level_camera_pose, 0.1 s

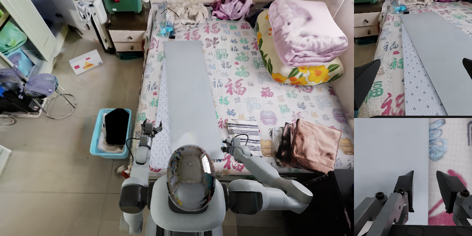R 328 1400 530, -16 88 44, 99 14 8, 30. L -171 1170 649, 16 26 95, 99 1 -17, 98. Camera 1620, -1 87 49, 100 1 0
R582850383484588544599514508030 L457792412516526595599501483098

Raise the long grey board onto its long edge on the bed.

R583850382485588544599513508028
